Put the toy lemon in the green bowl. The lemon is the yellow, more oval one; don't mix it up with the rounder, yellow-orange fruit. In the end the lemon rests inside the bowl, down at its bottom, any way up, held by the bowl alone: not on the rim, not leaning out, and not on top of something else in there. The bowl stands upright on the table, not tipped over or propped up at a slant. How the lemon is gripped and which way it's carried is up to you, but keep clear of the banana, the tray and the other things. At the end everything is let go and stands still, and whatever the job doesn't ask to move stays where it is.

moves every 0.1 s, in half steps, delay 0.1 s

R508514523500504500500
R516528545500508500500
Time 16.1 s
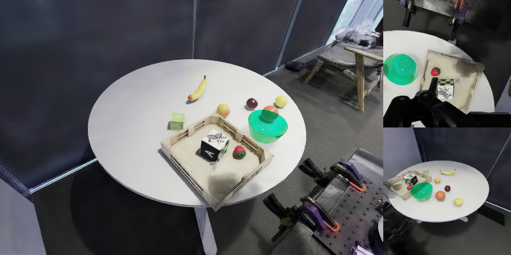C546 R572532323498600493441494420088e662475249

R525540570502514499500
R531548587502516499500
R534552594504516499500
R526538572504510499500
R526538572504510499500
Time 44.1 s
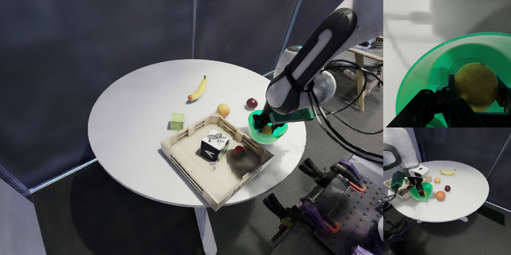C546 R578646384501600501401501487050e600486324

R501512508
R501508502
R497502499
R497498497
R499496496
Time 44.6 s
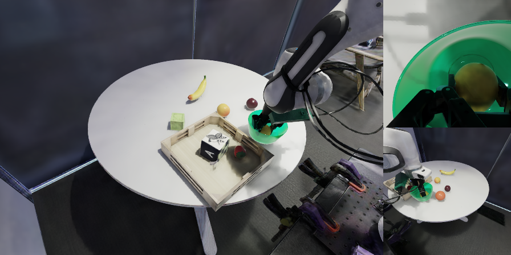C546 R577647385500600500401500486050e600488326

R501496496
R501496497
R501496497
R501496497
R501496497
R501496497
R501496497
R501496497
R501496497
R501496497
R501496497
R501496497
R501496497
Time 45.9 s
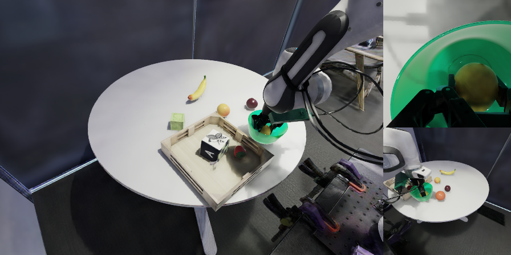C546 R577647385500600500401500486050e600488326

hold
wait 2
R503500497
hold
R501500497500500500514
R500500500500500500514
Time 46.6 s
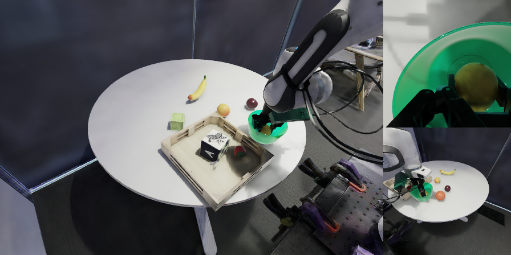C546 R578647384500600500401500486050e600487325

R500500500500500500514
R501500502500500500509
hold
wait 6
R498472501
R498444501
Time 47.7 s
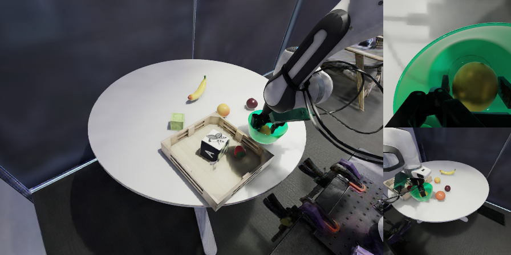C546 R578647384500600500401500486064e601486324

R498398501
R497360497
R500336494
R500326489
R504374486
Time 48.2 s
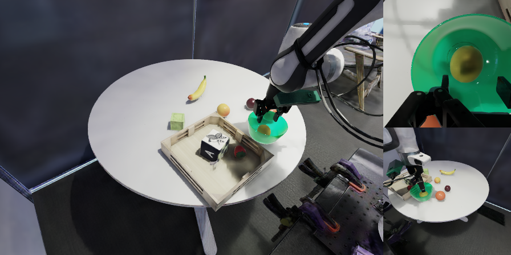C546 R577625386500600499401500485064e607477314

R505426485
R508474487
R510502492
R506510498
R500506506
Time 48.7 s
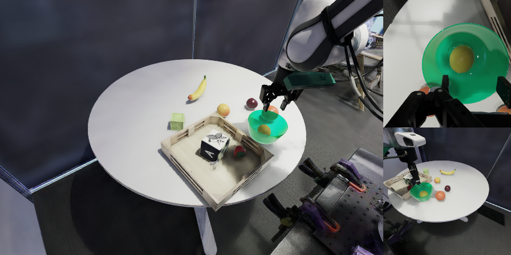C546 R578615383500600498401500486064e614471306

R496502512
R496502514
R496502514
R496502512
R495502510
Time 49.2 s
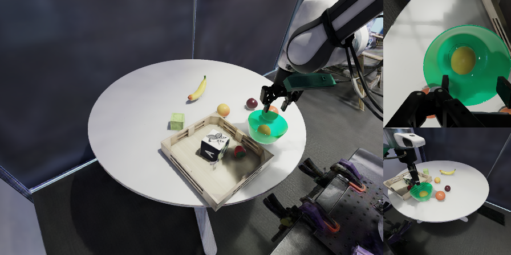C546 R578616384500600499401500486064e614471306

R496502508
R498502505
hold
hold
hold
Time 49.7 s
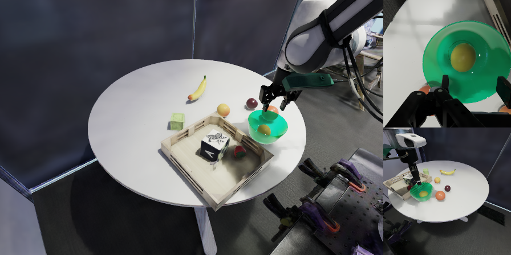C546 R577616385501600500401501486064e613471306

hold
hold
hold
hold
hold
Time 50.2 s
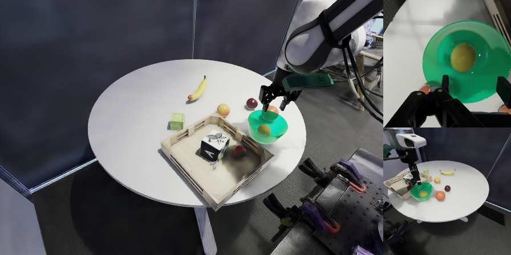C546 R577616385501600500401501486064e613471306

hold
hold
hold
hold
hold
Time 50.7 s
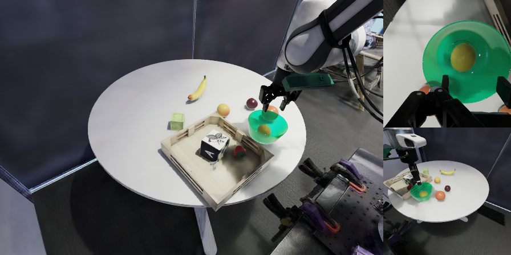C546 R577616385501600500401501486064e613471306

hold
hold
